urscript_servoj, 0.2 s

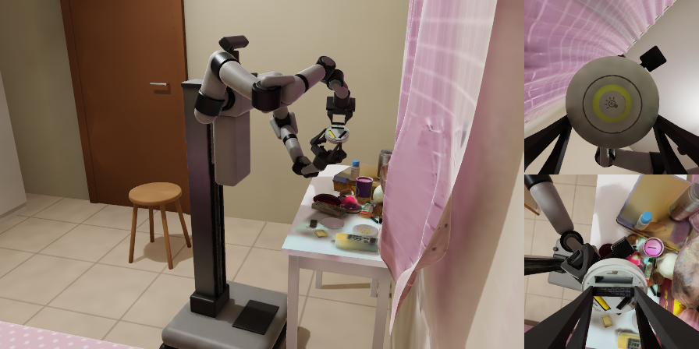R joints -69 28 -51 -117 22 60 -68, 419 102 360, -14 46 -88, 97 23 -4, 44. L joints -4 51 -56 -113 122 -14 -94, 403 87 299, 38 -16 91, -72 56 40, 87. Torso joints 627. Base. Camera 732 -1479 728, -34 87 -34, 93 36 0
servoj([-1.1980, 0.4828, -0.8959, -2.0421, 0.3906, 1.0469, -1.1806]) # right
rq_move(132) # right
servoj([-0.0649, 0.8986, -0.9697, -1.9763, 2.1320, -0.2467, -1.6344]) # left
rq_move(7) # left
set_torso([0.627])
set_base([0.000, 0.000, 0.0000])

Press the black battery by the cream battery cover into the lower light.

servoj([-1.1955, 0.4786, -0.8977, -2.0403, 0.3885, 1.0471, -1.1769]) # right
rq_move(146) # right
rq_move(57) # left
set_base([0.000, 0.000, -0.0001])
